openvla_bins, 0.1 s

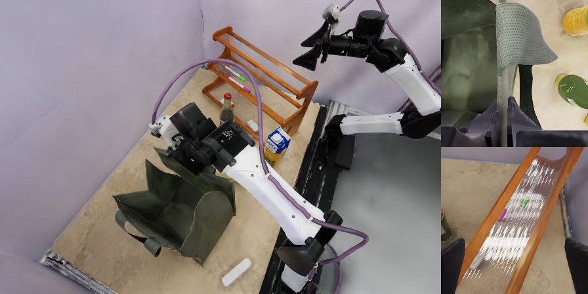R 275 -327 797, -88 -27 39, 43 -80 41, 90. L -85 49 651, -48 16 86, 49 -77 41, 4. Camera 874, 0 -56 -83

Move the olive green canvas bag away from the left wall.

128 128 128 128 128 128 255 129 129 134 128 129 129 0
